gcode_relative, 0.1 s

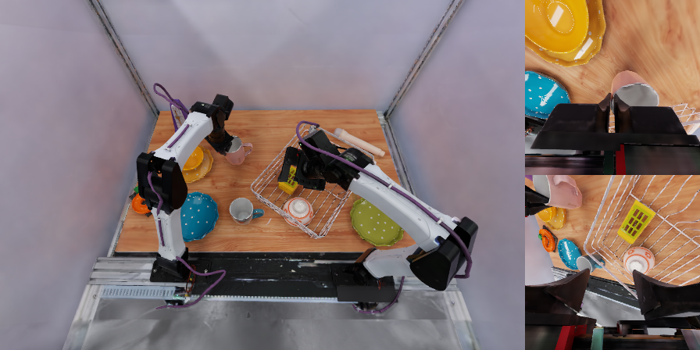R 250 -70 205, 47 34 -82, -3 -92 -39, 90. L 418 184 131, 30 17 -94, 71 -70 10, 6. Camera -113 11 855, 51 3 -86, 2 -100 -2

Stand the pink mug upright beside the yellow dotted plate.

T1 G91 G1 X-3.6 Y-3.2 Z-6.7 A-3.8 B1.2 C0.3 S90.0
T2 G91 G1 X0.1 Y-0.3 Z0.2 A0.0 B0.0 C0.0 S0.0
